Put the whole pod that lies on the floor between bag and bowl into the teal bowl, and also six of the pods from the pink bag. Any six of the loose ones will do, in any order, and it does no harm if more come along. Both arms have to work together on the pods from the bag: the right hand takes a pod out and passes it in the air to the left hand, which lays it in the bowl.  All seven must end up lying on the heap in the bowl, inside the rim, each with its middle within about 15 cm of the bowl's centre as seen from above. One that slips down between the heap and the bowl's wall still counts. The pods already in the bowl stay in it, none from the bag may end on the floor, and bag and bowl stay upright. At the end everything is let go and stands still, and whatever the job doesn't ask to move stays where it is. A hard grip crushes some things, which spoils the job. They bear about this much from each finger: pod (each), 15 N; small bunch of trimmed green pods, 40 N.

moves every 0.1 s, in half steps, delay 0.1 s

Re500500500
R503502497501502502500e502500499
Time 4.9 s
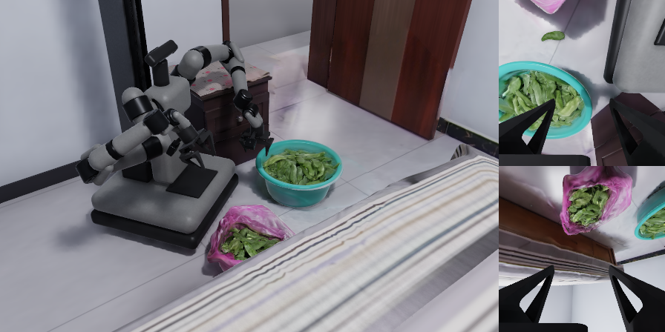C535 R468716566555582484531498595089e375714554 L509771665499600501405499532089e479683733

R507504495504504501500e505500496
R512504491506504500500e507500495
R516502490509506501500e510500492
R520502491513508500500e514500491
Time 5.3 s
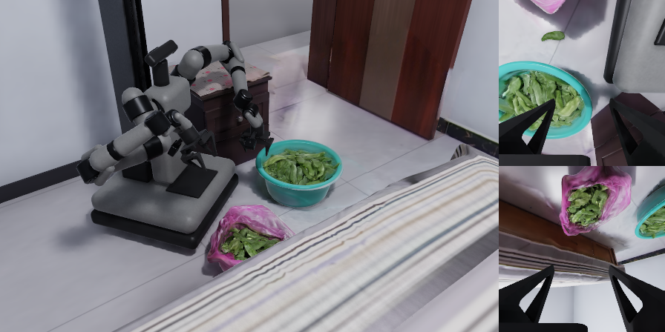C535 R470717565554583485533495594089e376714553 L509771665499600501405499532089e479683733

R523500487513508500500e514500491
R525500487515510499500e516500490
R529500485517510500500e519500487
R532500484517512500500e520498486
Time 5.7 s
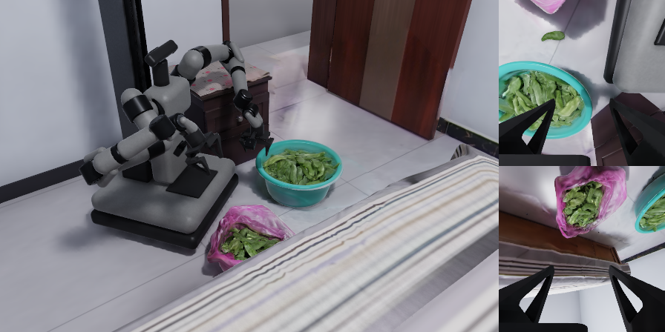C535 R474717563552584489539488591089e379714551 L509771665499600501405499532089e479683733

R535498485519512499500e520496486
R538498486521512499500e522496485
R539502486522514501500e524496485
R542500487520514501500e526494484
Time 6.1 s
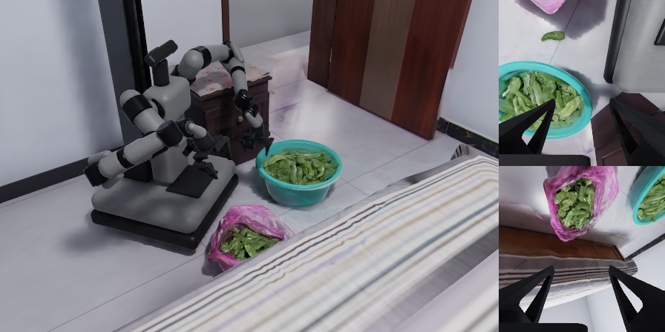C535 R481719560550587498548475584089e384713548 L509771665499600501405499532089e479683733

R543498489520514501500e528492483
R546498492520514501500e529490485
R547500494522514503500e529490485
R545502496520514503500e529488485
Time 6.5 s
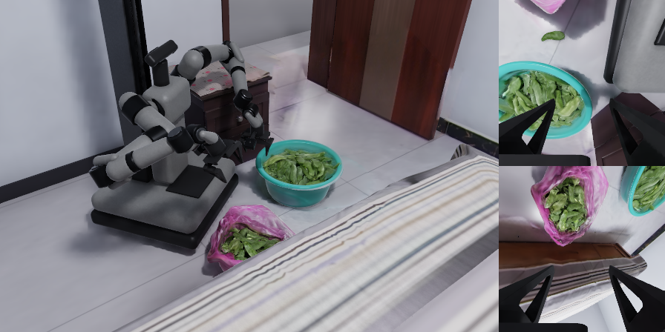C535 R490720558546588506557465574089e389712545 L509771665499600501405499532089e479683733

R544502499518514504500e527486488
R544504503518514504500e529482487
R544506505519514506500e530480489
R543508508517514506500e530478489
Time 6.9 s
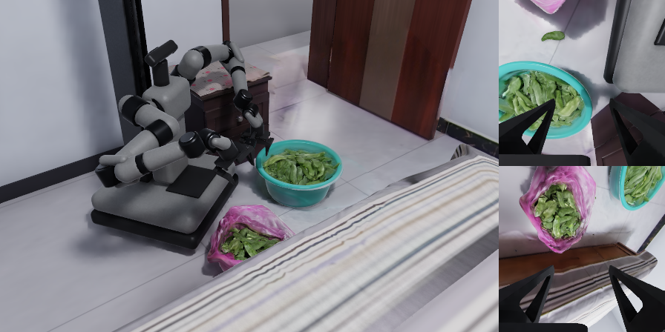C535 R498723558542589515566458562089e395708542 L509771665499600501405499532089e479683733

R540508511514514508500e529478492
R537508514512514509500e529476492
R534512517512514509500e528474494
R530514519510514509500e524472495
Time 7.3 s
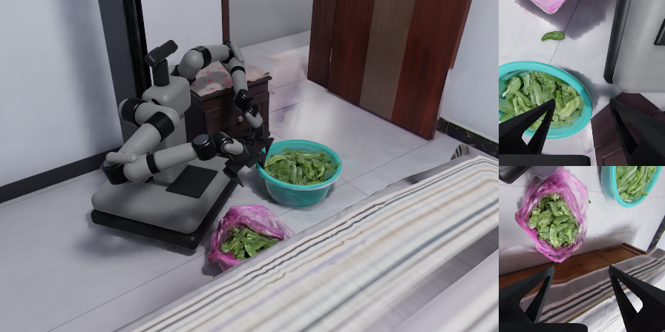C535 R505727561536591521576459550089e401704541 L509771665499600501405499532089e479683733

R524518519508512510500e525472497
R520518520506512511500e523472498
R518520521502514512500e522470501
R512522521500512511500e520468501
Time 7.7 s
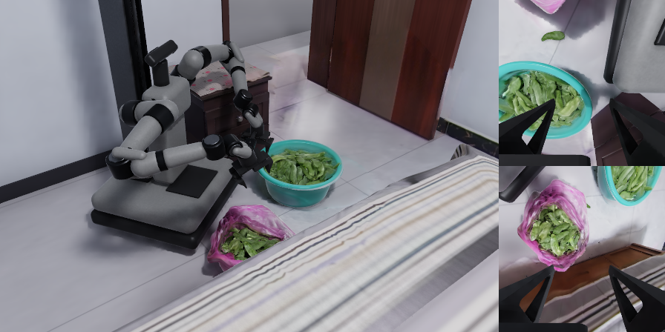C535 R509734565528593523585465540089e405698540 L509771665499600501405499532089e479683733

R508520521499510509500e516468503
R504522516497512510500e514470503
R499528515495512510500e513470506
R495526515495510510500e511470507
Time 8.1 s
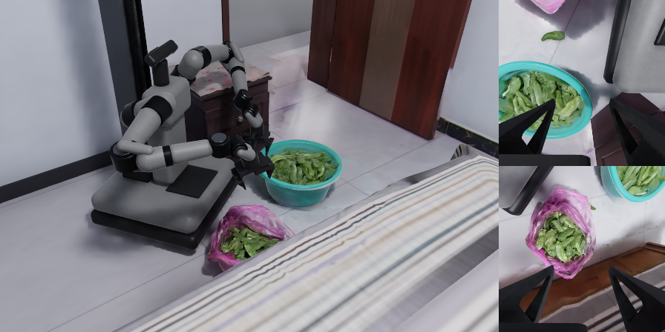C535 R508740569519596521591474533089e408692541 L509771665499600501405499532089e479683733

R490524512493510509500e509470507
R488524507490510508500e507472508
R485526506490510508500e505474509
R483524506492508507500e505474509
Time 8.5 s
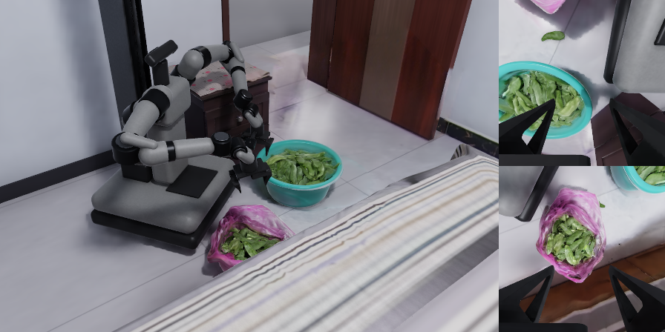C535 R504748572511598515595485527089e410686542 L509771665499600501405499532089e479683733

R484522502491508505500e503476508
R482520498489508506500e503478508
R482520496489506506500e503480508
R482518496491506503500e501482508
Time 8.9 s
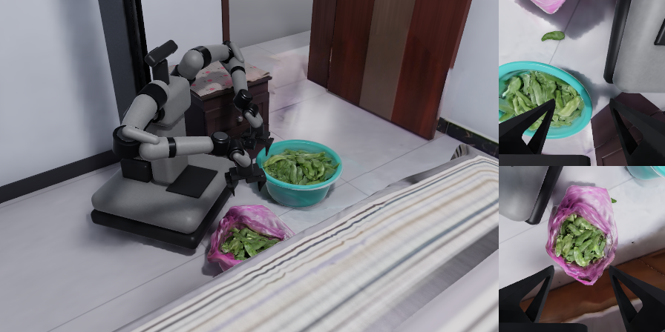C535 R499753572504600509597494522089e410682544 L509771665499600501405499532089e479683733

R485514493491506503500e498484507
R485512495491504503500e500486506
R489510493492502501500e499488504
R492508495494502500500e499492504
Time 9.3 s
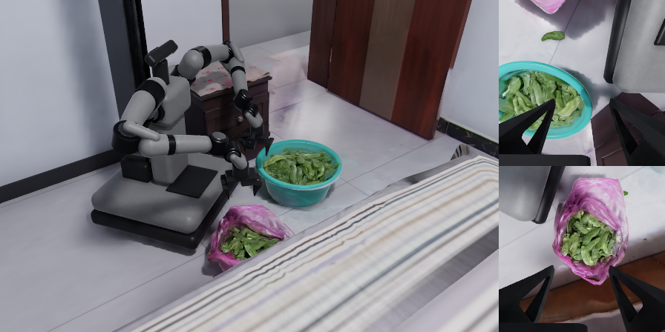C535 R495757571501600503598499518089e410679545 L509771665499600501405499532089e479683733

R494506496e499494503
R499504496e501496502
Re500500500
hold
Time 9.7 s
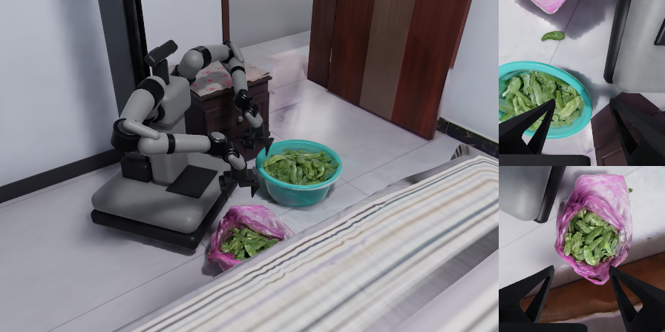C535 R493758571500600501598500518089e410678546 L509771665499600501405499532089e479683733

hold
hold
hold
hold
hold
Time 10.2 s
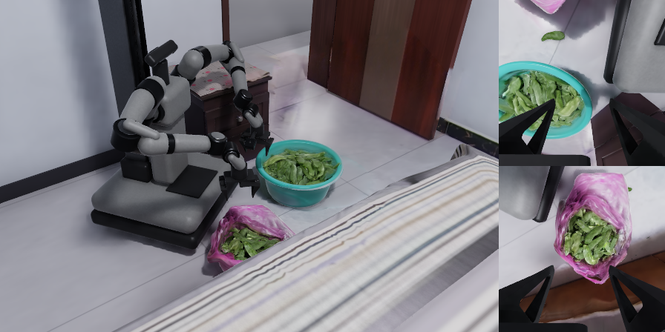C535 R493758571500600501598499518089e410678546 L509771665499600501405499532089e479683733

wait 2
R509514497498500501495 L511506483501516502495
R519528493498500501495 L520514467499534504495
R523540494501500502495 L531522446499552504495
R524540495503500501495 L536524436499562504495
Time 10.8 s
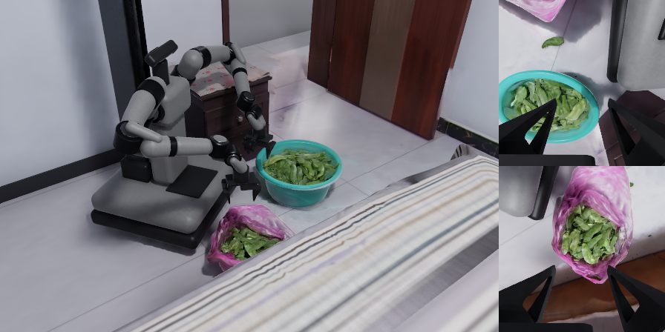C535 R495761569500600499599500517084e412680545 L512773660497600501412497547084e481685731

R526538495502500499495 L538526431498566507495e542524453
R525538497500498500495 L540524430496566508495e543528448
R525538497500498500495 L546522428496566506495
R525538499503498501495 L541524425496568506495
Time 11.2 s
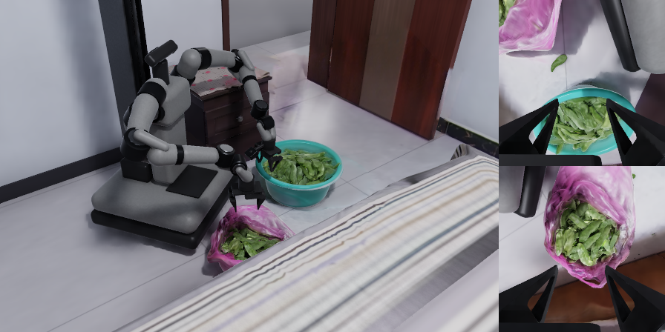C535 R500768567500600499599500516077e416685545 L519778650493600502438494578078e488689724

R525538497503500501495 L533530428496566508495
R525538497500500500495 L531532429495566508495
R523534498500498500495 L532528431494562507495
R522530501502498499495 L529526434494558507495
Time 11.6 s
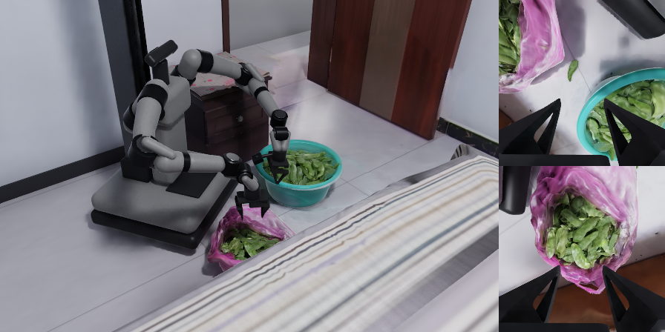C535 R505776564500600499599500516067e421691545 L530783634490599502487496599069e496700708

R513516502502498499495 L517520447496542506495
R504508505502498499495 L509514461498528505495
R502500506500500500495 L503506480499516503495
R501500504500500500495 L502502493500504500495
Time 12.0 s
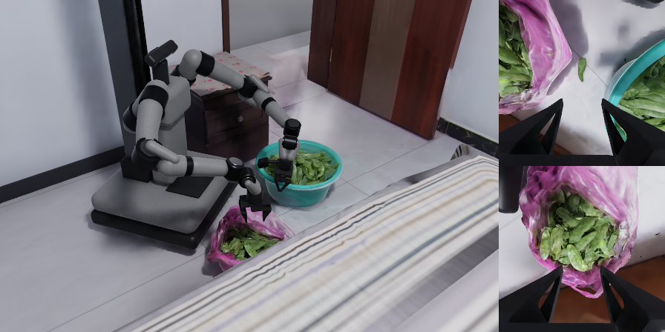C535 R507779564500600499599500516059e424694545 L534787626487599502514500599062e500707695

R501500504 L497502499500502500495
R501500504 L500502500500500500495
L500502500500500500495
hold
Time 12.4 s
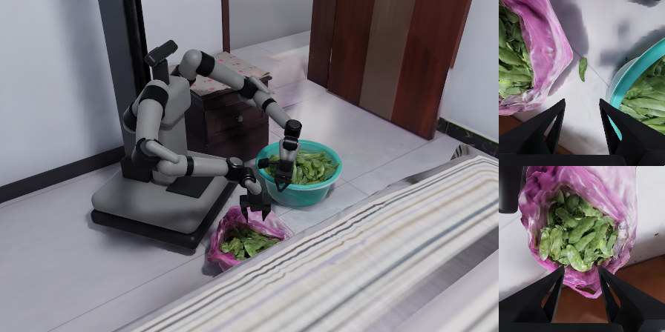C535 R507779564501600500599499517055e424694545 L534787625486599502515500599055e500707694

hold
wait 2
L506530500497510492495
L513560500496522484495
L504596494494524485495
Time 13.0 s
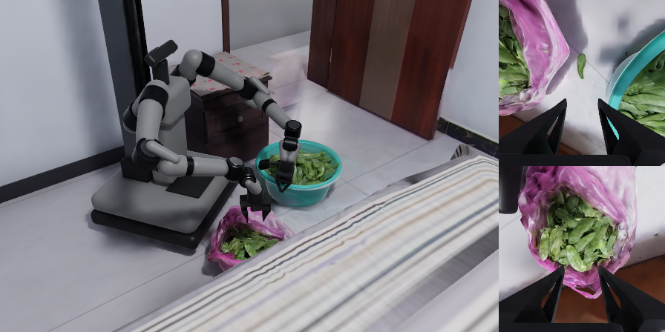C535 R507779565501600500599499517055e424694545 L536790626492600503520499598050e500709693

L501612491494522485500
L495610491495512493500
L490602491
L489588487
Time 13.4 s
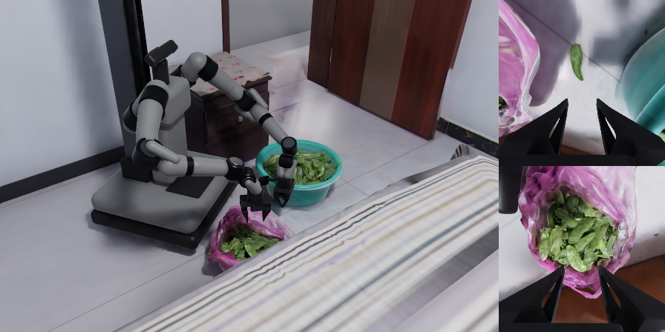C535 R507779565501600500599499517055e424694545 L538812627502600502531498595046e498720688

L486578484
L484560485
L485546488
L492522490
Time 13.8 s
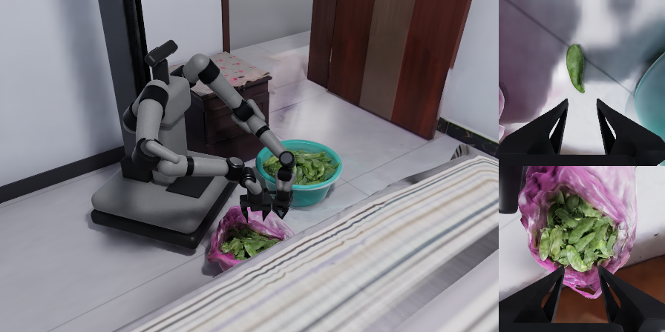C535 R507779565501600500599499517055e424694545 L537826626501600502531498595046e495726680

L495506491
L497498492
L500498494
L500498494
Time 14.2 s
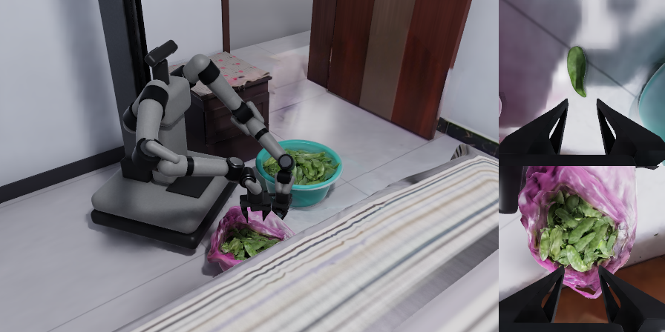C535 R507779565501600500599499517055e424694545 L536828626501600501532499595046e494727678

L498498494
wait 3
L487516500
L476532498501498502500
L470538498
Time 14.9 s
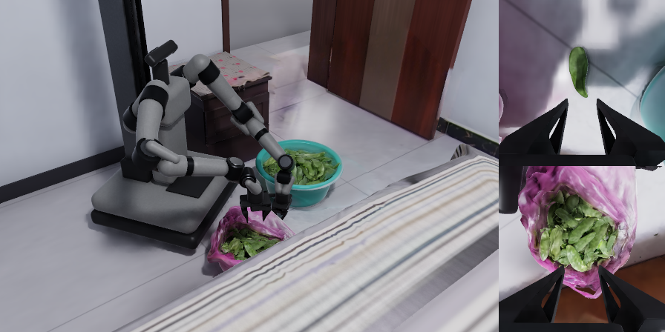C535 R507779565501600500599499517055e424694545 L535829625501600501531499595046e494728677

L470534500
L479524501
L476524505
L478522504
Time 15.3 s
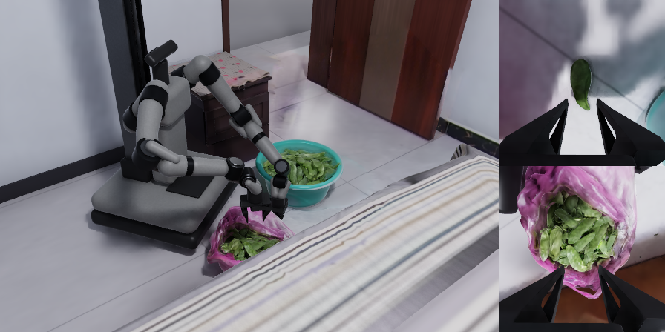C535 R507779565501600500599499517055e424694545 L531835625500600501531499595046e493731677

L485516501
L493510505
L495508504
L496508506
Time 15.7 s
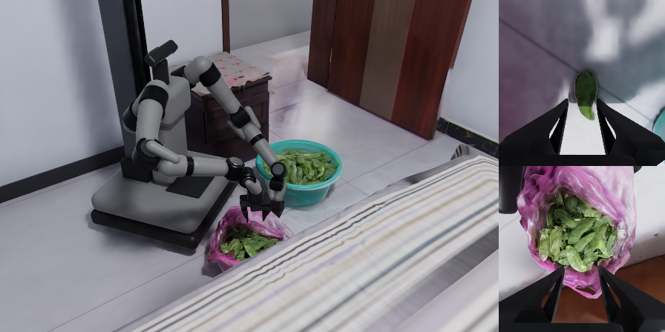C535 R507779565501600500599499517055e424694545 L528837625499600500531500595046e492732678

L498506505
L498504505500500500495
L499504504500500500495
L501502504499500498495
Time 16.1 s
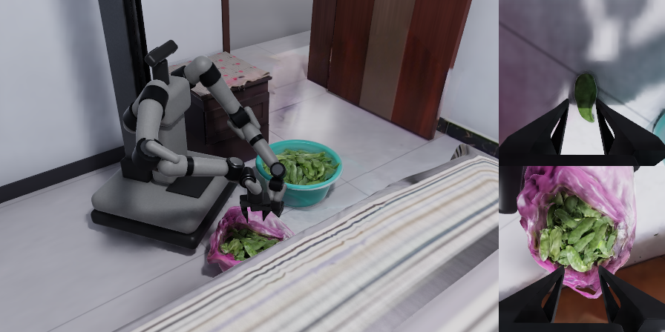C535 R507779565501600500599499517055e424694545 L528838625499600500531500595043e491733678

L501502504501500497495
L499504504502500499495
L499504503500498500495
L499502503500498500495
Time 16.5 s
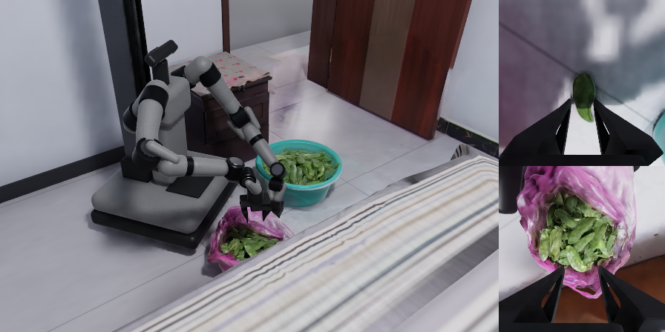C535 R507779565501600500599499517055e424694545 L528838625500600500532500595037e491733679

L501500502500500500495
L503498501500500500495
L502498499
L500500500500500500495
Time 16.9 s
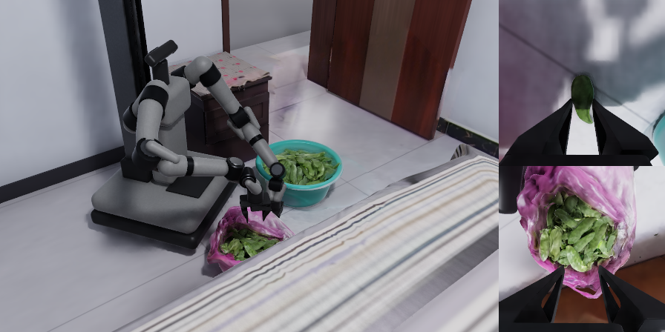C535 R507779565501600500599499517055e424694545 L527838626500600500531500595032e491733679

L500500500500500500508
hold
hold
hold
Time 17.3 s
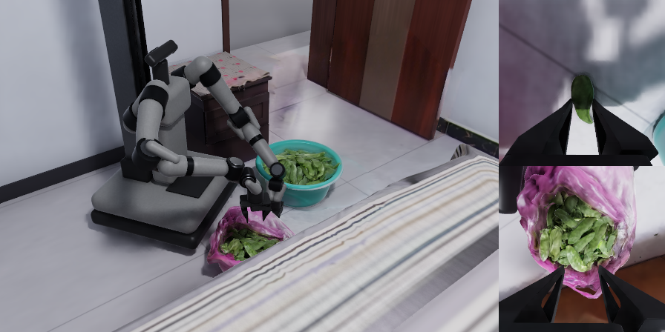C535 R507779565501600500599499517055e424694545 L527838626500600500531500595032e491733678

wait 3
L517480494
L534460489
L550444486
L551438475
L534430477
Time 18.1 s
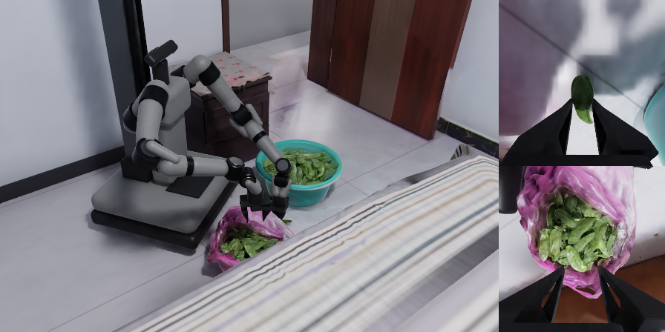C535 R507779565501600500599499517055e424694545 L534831625500600501530500595032e494729677

L524422485
L516398498
L516382520504496499500
L524380547503484497500
